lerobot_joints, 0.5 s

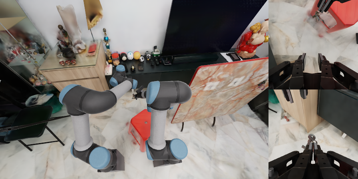R joints -185 -61 131 -193 -57 -40, 556 -31 239, 50 50 -71, 71 -71 -1, 2. L joints -207 -63 94 -121 -92 78, 615 83 290, -2 -3 -100, -97 24 1, 27. Camera -91 23 1173, 62 -4 -79, -9 -100 -3
{"right_j1.pos": -184.9, "right_j2.pos": -60.5, "right_j3.pos": 131.1, "right_j4.pos": -192.8, "right_j5.pos": -57.3, "right_j6.pos": -40.1, "right_grip.pos": 3, "left_j1.pos": -206.6, "left_j2.pos": -63.1, "left_j3.pos": 94.4, "left_j4.pos": -120.8, "left_j5.pos": -91.9, "left_j6.pos": 77.5, "left_grip.pos": 32}

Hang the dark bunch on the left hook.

{"right_j1.pos": -204.9, "right_j2.pos": -76.1, "right_j3.pos": 139.6, "right_j4.pos": -170.5, "right_j5.pos": -57.6, "right_j6.pos": -53.1, "right_grip.pos": 0, "left_j1.pos": -211.2, "left_j2.pos": -63.3, "left_j3.pos": 98.1, "left_j4.pos": -124.3, "left_j5.pos": -91.4, "left_j6.pos": 82.4, "left_grip.pos": 32}
